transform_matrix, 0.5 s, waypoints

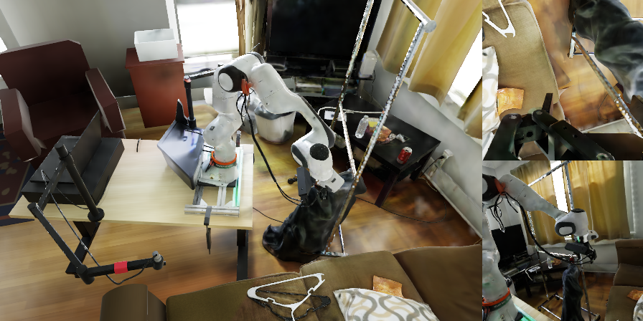R 464 -263 506, 25 17 -95, 0 98 18, 84. Camera 138 -1131 1560, -4 72 -70, 100 5 0
matrix: -0.968 0.001 0.249 0.464 0.045 0.984 0.173 -0.263 -0.245 0.179 -0.953 0.506; gripper: 0.084

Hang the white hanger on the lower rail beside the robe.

matrix: -0.896 0.028 0.443 0.432 0.095 0.987 0.129 -0.443 -0.433 0.157 -0.887 0.363
